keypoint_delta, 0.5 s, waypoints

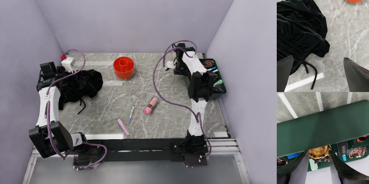R 344 854 653, 22 96 16, 10 -19 98, 36. L -331 739 502, 32 60 74, 94 -12 -31, 86. Camera 956, 2 86 50, 100 -2 0

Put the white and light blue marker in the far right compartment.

R358465388426503503507509472 L500500500500500500500500500
